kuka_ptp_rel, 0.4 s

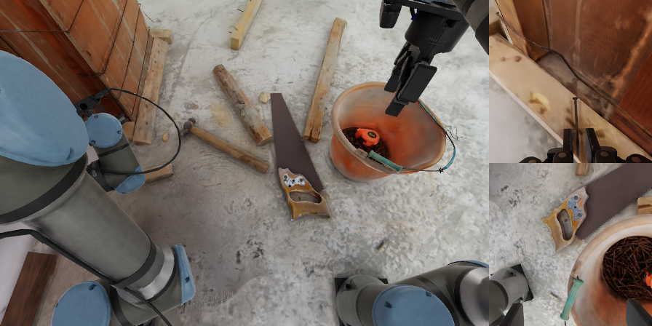R joints -74 -87 -88 -113 101 -55, 390 -280 354, -32 11 -94, 88 -33 -34, 88. L joints -65 -112 -140 20 104 -16, 504 462 59, 48 47 -74, 70 -71 1, 15. Camera 80 -1 765, 40 1 -92, 1 -100 -1

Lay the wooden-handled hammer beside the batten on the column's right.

R: GRIP(87.4)
L: PTP_REL {A1 -1.05, A2 8.01, A3 -2.76, A4 -5.49, A5 0.66, A6 -0.86}
L: GRIP(22.3)
